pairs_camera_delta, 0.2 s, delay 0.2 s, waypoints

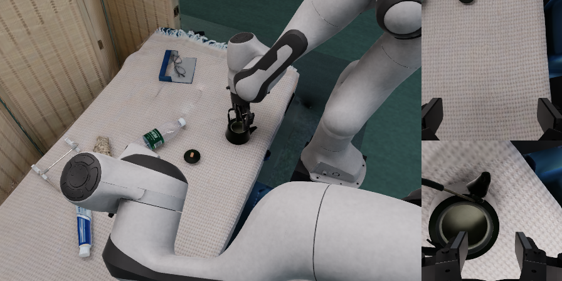R 111 -66 1179, 8 69 72, 38 65 -66, 44. L -136 136 777, 14 26 95, 89 40 -24, 85. Camera 1044, -1 -57 -82

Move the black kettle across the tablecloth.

R: position x=+4 y=+32 z=+34 rotation rx=-0.1 ry=-0.5 rz=-0.9 grip=-1 | L: position x=+0 y=+0 z=+0 rotation rx=-0.4 ry=-0.2 rz=+0.0
